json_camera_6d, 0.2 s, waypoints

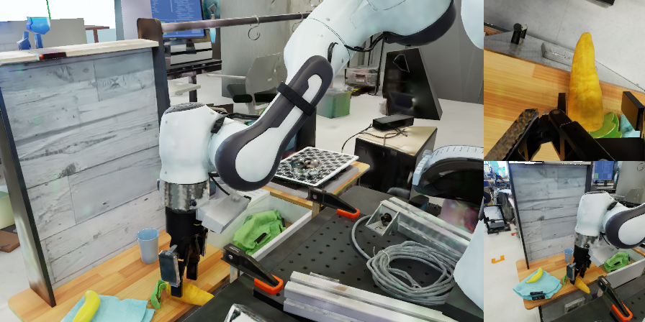R -110 238 768, -3 97 25, -33 22 -92, 57. Camera 554, 0 -92 -38
{"arm": {"position": [-0.110, 0.238, 0.768], "rotation": [0.942, 0.114, -0.315, -0.333, 0.224, -0.916], "gripper": 0.057}}

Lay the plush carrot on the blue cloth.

{"arm": {"position": [-0.116, 0.255, 0.782], "rotation": [0.943, 0.133, -0.307, -0.331, 0.241, -0.912], "gripper": 0.057}}
